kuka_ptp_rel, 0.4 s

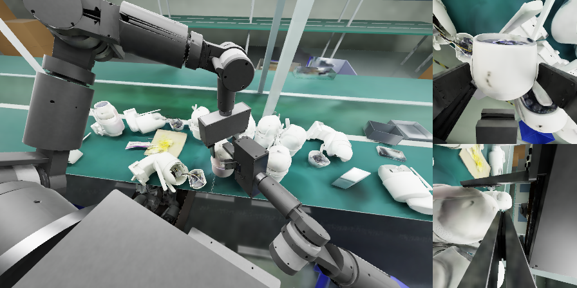R joints 136 -102 12 94 -6 -48 139, 451 150 215, 55 81 -21, 12 17 98, 0. L joints -45 89 39 -82 -144 70 -112, 467 169 175, 0 -1 -100, 85 -53 1, 86. Torso joints 497. Base. Head 27 48. Camera 144 34 586, 60 31 -74, 46 -89 0

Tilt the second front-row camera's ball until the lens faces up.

R: PTP_REL {A1 -1.58, A2 1.02, A3 -0.22, A4 -1.80, A5 -1.98, A6 3.44, A7 0.44}
L: GRIP(45.0)
